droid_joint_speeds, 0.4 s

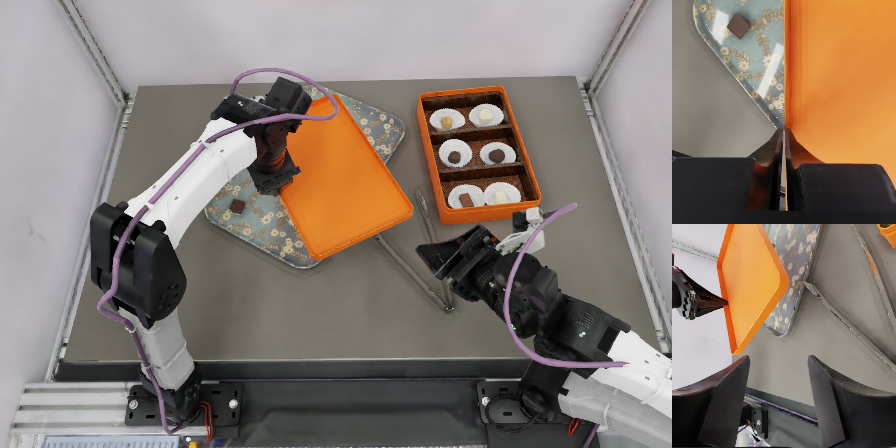R joints 51 30 26 -18 24 66, 194 -128 201, 84 41 -36, -4 -62 -79, 59. L joints -29 105 98 -68 -19 -53, 350 145 175, 37 16 -91, 44 -90 2, 2. Camera -166 6 951, 49 3 -87, 0 -100 -4

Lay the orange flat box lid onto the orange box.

[0.53, 0.26, -0.17, 0.51, 0.57, 0.37, 0.37, -0.13, 0.41, 0.61, -0.19, 0.00, 0.03, 1.00]
